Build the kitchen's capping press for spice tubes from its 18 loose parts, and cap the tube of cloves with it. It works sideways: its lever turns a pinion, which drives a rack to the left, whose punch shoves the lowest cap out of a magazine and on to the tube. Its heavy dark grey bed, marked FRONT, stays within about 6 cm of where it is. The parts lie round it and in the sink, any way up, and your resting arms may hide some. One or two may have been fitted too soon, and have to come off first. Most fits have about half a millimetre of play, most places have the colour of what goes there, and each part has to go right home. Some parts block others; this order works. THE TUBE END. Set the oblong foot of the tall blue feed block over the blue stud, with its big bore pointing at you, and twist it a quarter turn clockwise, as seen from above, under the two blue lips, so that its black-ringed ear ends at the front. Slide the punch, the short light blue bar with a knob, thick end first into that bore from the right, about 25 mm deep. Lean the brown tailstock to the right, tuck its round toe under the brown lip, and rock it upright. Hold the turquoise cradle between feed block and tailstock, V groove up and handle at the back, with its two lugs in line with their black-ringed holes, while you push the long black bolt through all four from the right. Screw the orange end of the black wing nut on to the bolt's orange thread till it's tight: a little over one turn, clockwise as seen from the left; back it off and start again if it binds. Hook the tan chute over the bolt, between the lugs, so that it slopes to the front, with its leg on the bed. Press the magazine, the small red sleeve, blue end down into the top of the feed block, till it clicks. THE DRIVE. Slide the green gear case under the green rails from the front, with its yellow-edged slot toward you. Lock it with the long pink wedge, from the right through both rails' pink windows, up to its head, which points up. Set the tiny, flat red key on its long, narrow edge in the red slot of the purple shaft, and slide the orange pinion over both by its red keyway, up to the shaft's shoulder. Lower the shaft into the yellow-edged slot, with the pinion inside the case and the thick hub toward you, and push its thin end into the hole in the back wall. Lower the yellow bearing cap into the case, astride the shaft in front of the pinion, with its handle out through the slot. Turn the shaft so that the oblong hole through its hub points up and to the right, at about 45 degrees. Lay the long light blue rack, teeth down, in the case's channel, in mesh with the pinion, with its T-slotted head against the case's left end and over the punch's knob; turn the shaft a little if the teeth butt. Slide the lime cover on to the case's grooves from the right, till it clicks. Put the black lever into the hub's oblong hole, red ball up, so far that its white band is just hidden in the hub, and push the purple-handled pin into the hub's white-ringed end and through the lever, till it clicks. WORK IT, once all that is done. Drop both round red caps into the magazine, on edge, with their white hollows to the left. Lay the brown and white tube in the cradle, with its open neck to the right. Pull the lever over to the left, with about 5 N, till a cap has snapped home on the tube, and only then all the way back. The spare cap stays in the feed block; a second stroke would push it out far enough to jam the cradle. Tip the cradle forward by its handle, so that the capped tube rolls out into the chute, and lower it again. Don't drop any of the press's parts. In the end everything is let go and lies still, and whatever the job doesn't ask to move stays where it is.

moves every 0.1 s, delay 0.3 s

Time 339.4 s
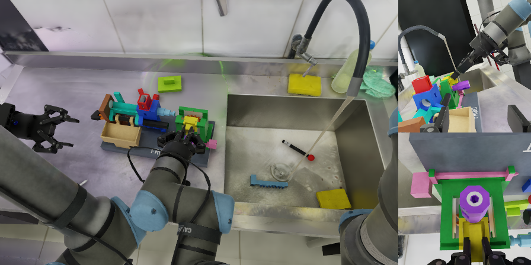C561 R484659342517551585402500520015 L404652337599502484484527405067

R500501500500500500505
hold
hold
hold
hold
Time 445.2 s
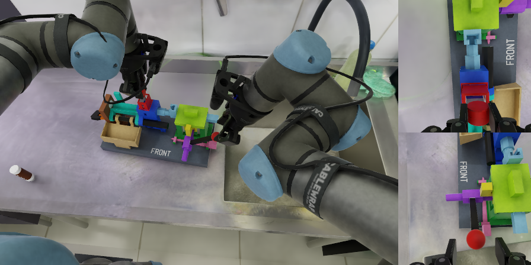C561 R505643330459591508520501598048 L451639361498600501479501402025

hold
L500503500501499500490
L500504500
L500505500
L500503500
L500504500500500501490
L500504500
L500504500
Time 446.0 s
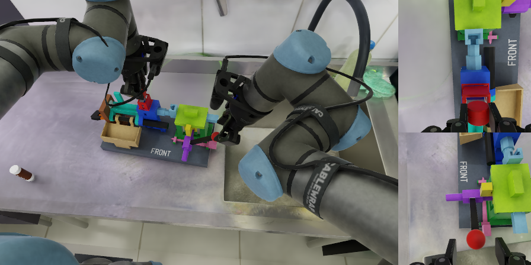C561 R505643330459591508520501598048 L451641361498600502480502402025

L500503500
L500503500
L500503500
L500503500
L500503500
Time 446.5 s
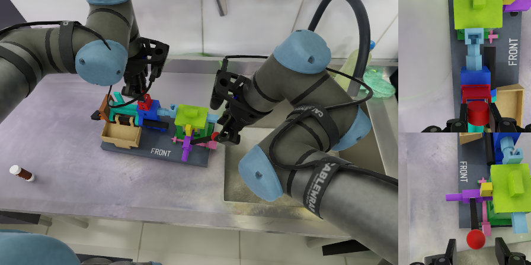C561 R505643330459591508520501598048 L451642361497600502480502402025

L500503500
L500502500
L500502500
L500503500
L500503500
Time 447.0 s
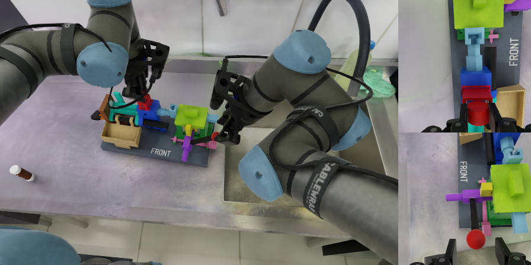C561 R505643330459591508520501598048 L451643361497600502480502402025

L500503500
L500502500
hold
hold
hold
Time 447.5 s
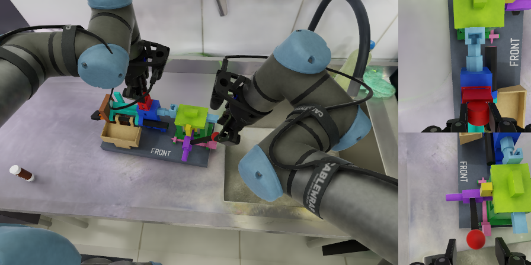C561 R505643330459591508520501598048 L451644361497600502480502402025

hold
L500500499500500500514
L500500499500500500508
L500500500500500500508
hold
hold
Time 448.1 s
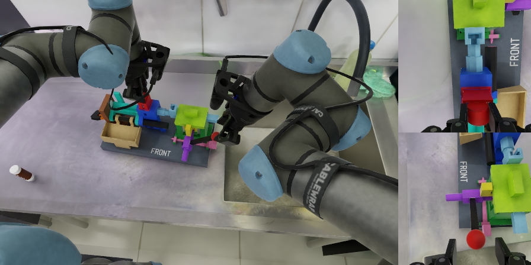C561 R505643330459591508520501598048 L451644361497600502480501402031

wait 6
L500495500
L500489499
L501485499
L501484499
L501490500
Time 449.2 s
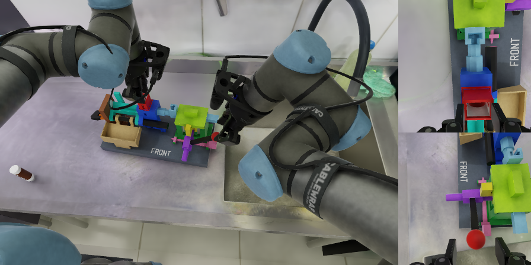C561 R505643330459591508520501598048 L451643361497600502480501402033

L500495499
hold
hold
L487501499498501501500
L455505496495502501500
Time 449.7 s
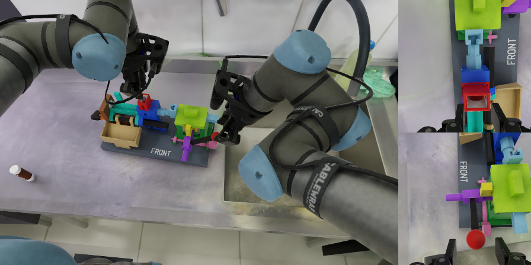C561 R505643330459591508520501598048 L452639361497600502480502402033

L416508490490503501500
L394511480487503499500
L401509473487504498500
L430507477491503498500
L468504487496502499500
L492502496
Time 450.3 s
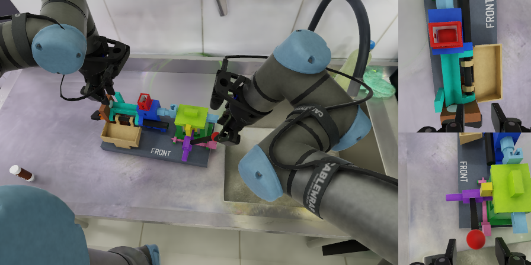C561 R505643330459591508520501598048 L419642355497599488476488404033

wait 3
L496503499498500499500
L485509499493502497500
L470518498487504493500
L454526497481507488500
L442534492477508482500
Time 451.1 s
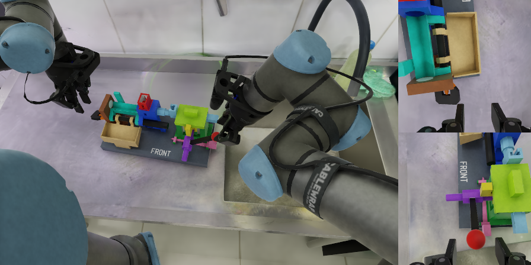C561 R505643330459591508520501598048 L410643352498599484474484405033

L432539486475509476500
L428543479475508470500
L426544472477507464500
L429544466481505460500
L433542461486503458500
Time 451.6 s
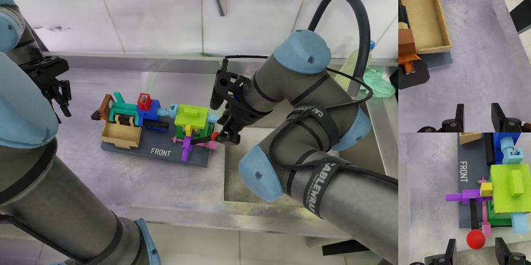C561 R505643330459591508520501598048 L384658348522583449454463419033

L440538460490501458500
L449535460494499461500
L459529464496497466500
L470522471499496474500
L481514482499497483500
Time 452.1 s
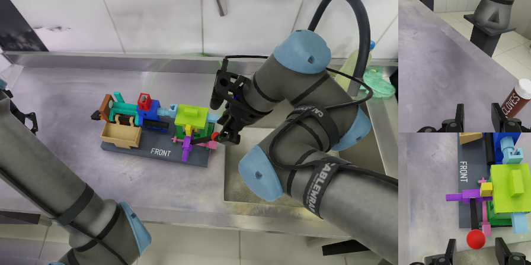C561 R505643330459591508520501598048 L355676332560543433432484429033

L492507491500499493500
L498502497
hold
hold
hold
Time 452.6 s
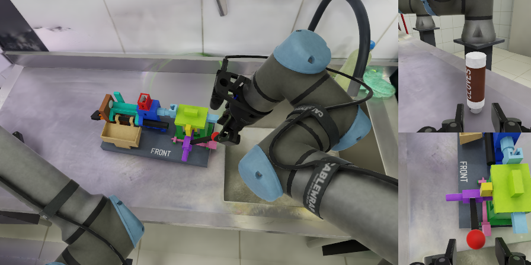C561 R505643330459591508520501598048 L346682324571526434432500427033

L505501497500503499513
L509503494500506499513
L509503495501505500512
L507502494
L507502493500501500500
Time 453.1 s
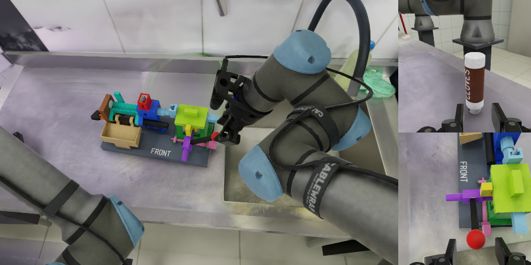C561 R505643330459591508520501598048 L347682323570525433431500428039

L509503491
L508503492
L506502495
L505502495
L505502495
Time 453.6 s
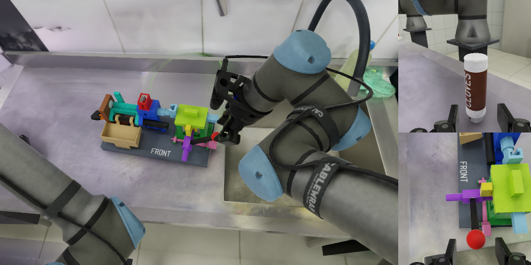C561 R505643330459591508520501598048 L351684320567525430428500431046

L504502495
L502502497
L501501498
L502501498
L502500498
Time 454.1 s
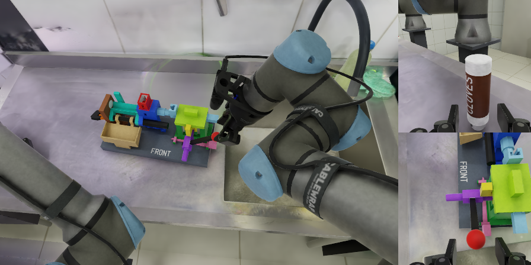C561 R505643330459591508520501598048 L353685318567525430428500431046

L501501499501500500460
L500500499501500500460
L499500500500500500460
L500500500500500500472
L500500500500500500475
